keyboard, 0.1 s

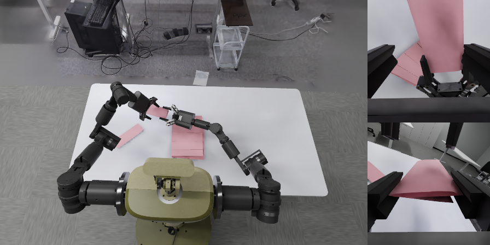R -106 1167 673, -89 20 40, 27 -46 84, 58. L -158 1142 662, 42 90 13, 53 -35 77, 75. Camera 1379, 2 89 46, 100 -2 0

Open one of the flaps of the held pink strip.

R> x3 L> a1 s1 e3 l1 z2
